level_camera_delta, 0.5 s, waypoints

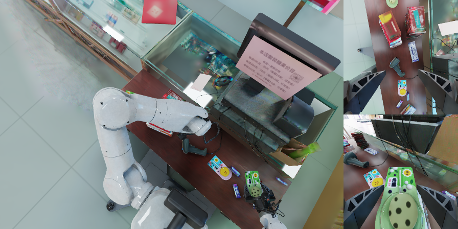R 446 1152 -46, -4 61 79, 100 0 5, 79. L 91 981 229, 0 99 11, 72 -7 69, 88. Camera 1276, 0 95 30, 100 0 0

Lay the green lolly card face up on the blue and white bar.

R548558459499503500481 L497492496500500500501
